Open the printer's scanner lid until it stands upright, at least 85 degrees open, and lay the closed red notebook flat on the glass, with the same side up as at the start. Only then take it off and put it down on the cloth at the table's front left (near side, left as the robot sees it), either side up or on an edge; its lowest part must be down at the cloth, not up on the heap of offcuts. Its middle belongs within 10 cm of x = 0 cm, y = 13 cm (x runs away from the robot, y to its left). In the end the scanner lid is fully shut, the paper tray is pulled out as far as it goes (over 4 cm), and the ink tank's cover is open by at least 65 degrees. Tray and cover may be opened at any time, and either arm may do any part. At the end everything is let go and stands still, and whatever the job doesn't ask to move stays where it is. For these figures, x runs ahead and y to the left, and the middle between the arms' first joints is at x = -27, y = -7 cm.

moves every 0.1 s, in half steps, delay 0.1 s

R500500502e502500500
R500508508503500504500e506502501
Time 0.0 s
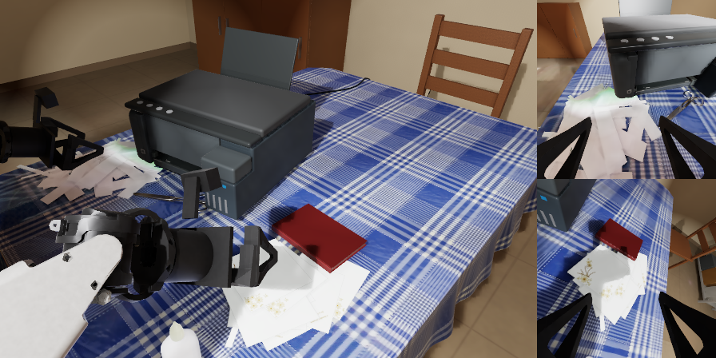C535 R492595338557560556582460459089e390589230 L406598423567537564569501428089e295585309

R501512518505498507500e517504503
R505516527508496511500e529504502
R510520533511496512500e540506504
R514522540511494512500e548506505
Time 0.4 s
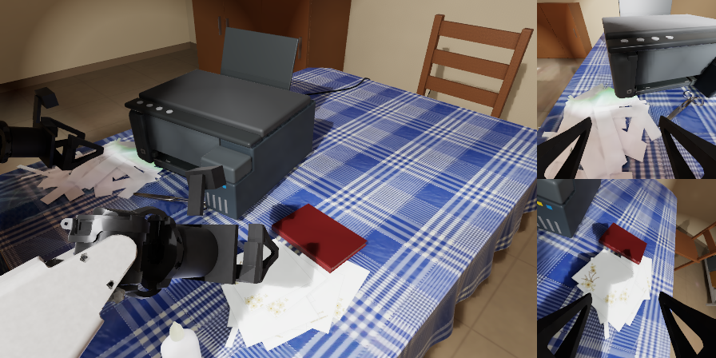C535 R492596342553560560585467459089e395590231 L406598423567537564569501428089e295585309

R517522544513494514500e556506505
R523524544514496518500e564504506
R529524543514498520500e571502507
R533522544512498520500e575500508
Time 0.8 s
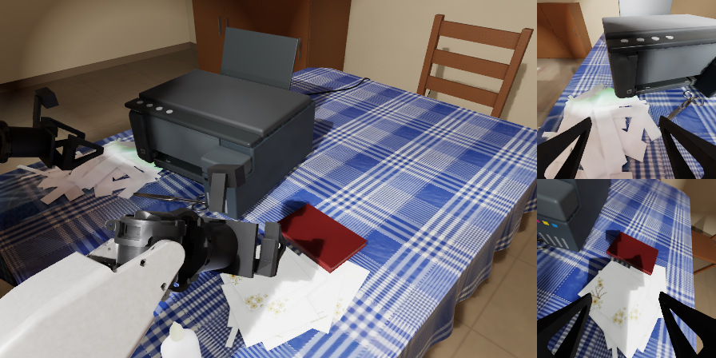C535 R496601351543559568589482459089e406591231 L406598423567537564569501428089e295585309

R539520541512500522500e579498509
R546518538512502522500e581494509
R551518533512502522500e583490506
R556518528511504524500e583488506
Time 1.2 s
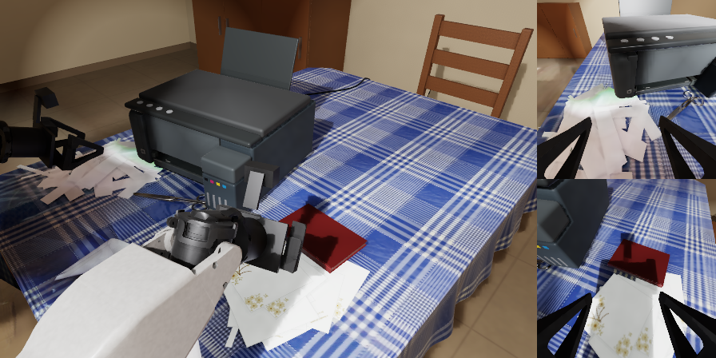C535 R503604360534558574591501458089e421590233 L406598423567537564569501428089e295585309

R563514522511508524500e583484508
R569510517509510525500e581480507
R571508511509510525500e579478507
R574506506507512523500e576476505
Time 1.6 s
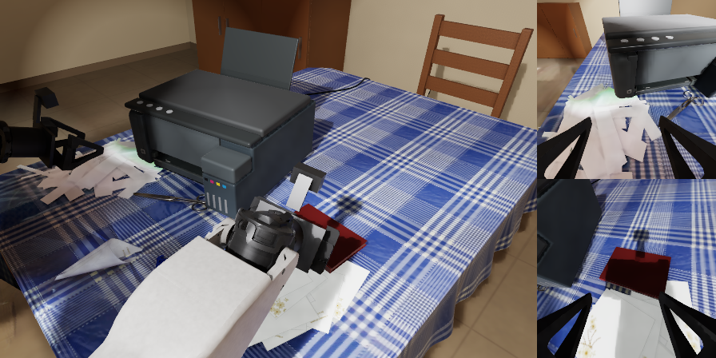C535 R514606364527558577586521454089e436586234 L406598423567537564569501428089e295585309

R578502501506514521500e570474505
R573498498506514521500e566474505
R572496494506514521500e560474505
R568496491504514520500e554474504
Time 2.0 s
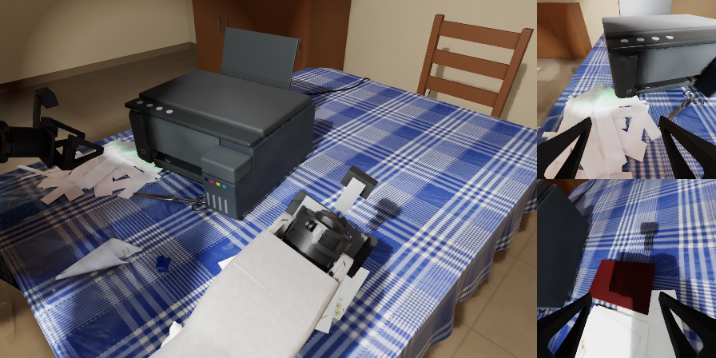C535 R528606364525558578577536448089e449582235 L406598423567537564569501428089e295585309

R561496490503512516500e545476503
R551494492503510514500e537480503
R541498492502510512500e531484502
R529500492502508510500e520488500
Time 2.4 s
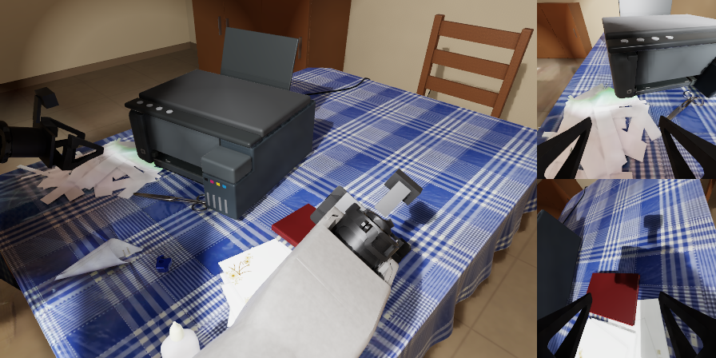C535 R538604363526559577569544443089e456578235 L406598423567537564569501428089e295585309

R517502495501504506500e512492500
R506504497e504498501
R500506500
R496506501
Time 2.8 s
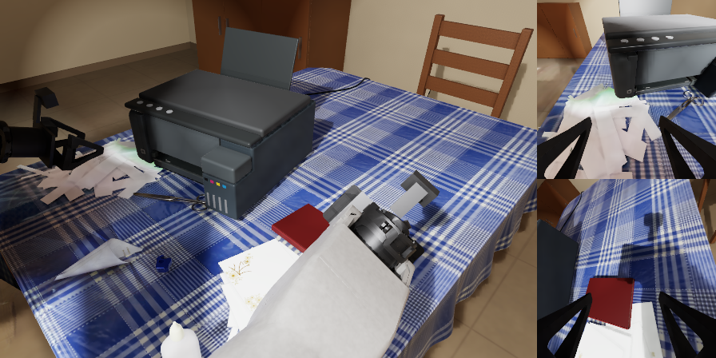C535 R541604362526559577568546442089e459576235 L406598423567537564569501428089e295585309

R496506501
R496506501
R496506501
R498506500
R498504500
hold
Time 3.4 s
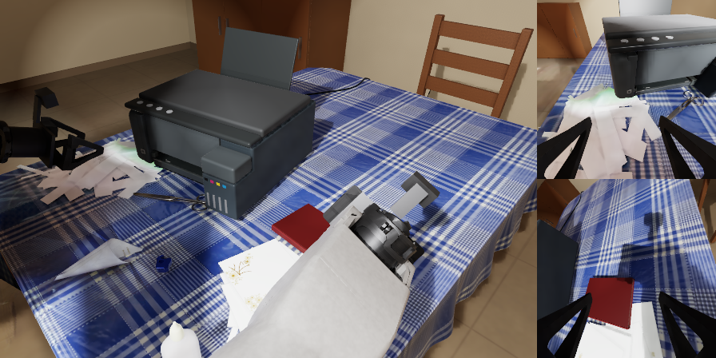C535 R541604362526559577567546442089e459576235 L406598423567537564569501428089e295585310

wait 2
L499496515502506498500
L498492531501512496500
L494484562505524493500
L491472589511532492500
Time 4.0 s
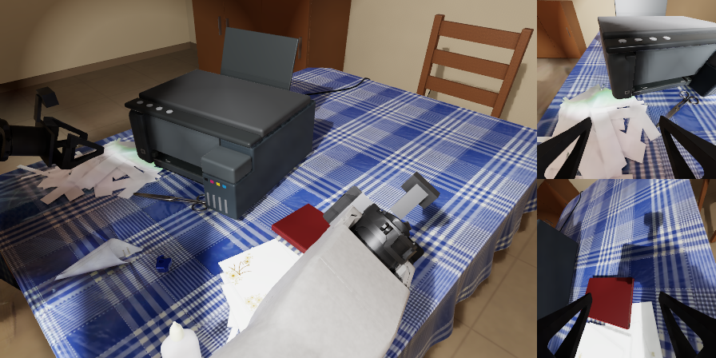C535 R541604362526559577567546442089e459576235 L406598426574536558562497422089e292585317

L492470604513536491500
L492470607510538490500
L507474607508540490500
L516476611509538492500
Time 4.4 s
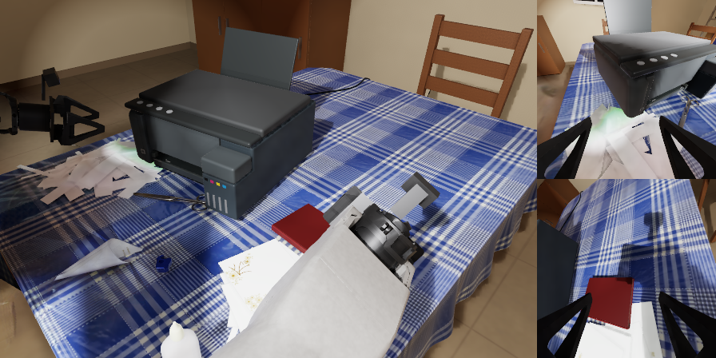C535 R541604362526559577567546442089e459576235 L405593445589527537539497408089e287586342

L531484606509534492500
L542488598507528495500
L553494583504522497500
L562496567501520496500
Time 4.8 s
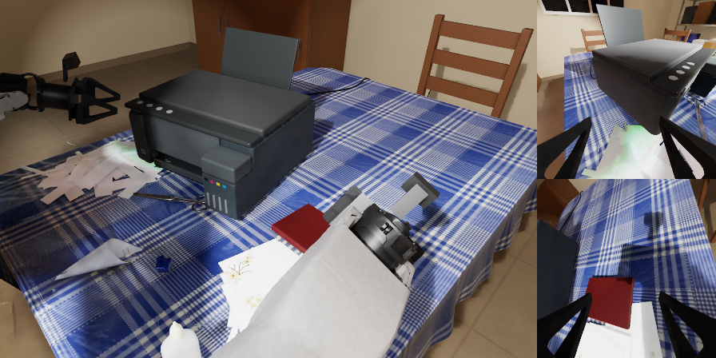C535 R541604362526559577567546442089e459576235 L411592463596523519519500402089e291585366

L567494550503512495500
L567492538
L552490516
L535494503
